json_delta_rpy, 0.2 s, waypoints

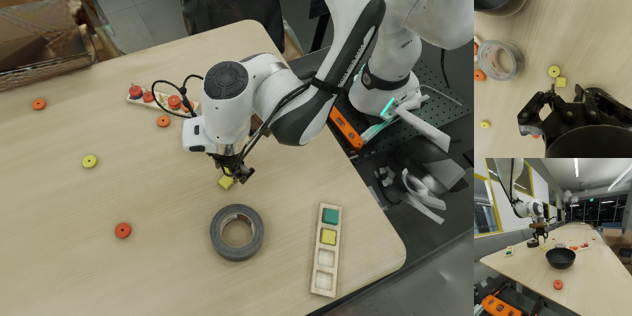R 523 114 64, 1 -2 -100, -43 90 -2, 52. Camera 627 436 795, -17 -43 -89, -93 38 0

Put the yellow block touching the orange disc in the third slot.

{"arm": {"position": {"x": 7.7, "y": -1.1, "z": -5.0}, "rotation": {"roll": 1.2, "pitch": 0.9, "yaw": 0.3}}}
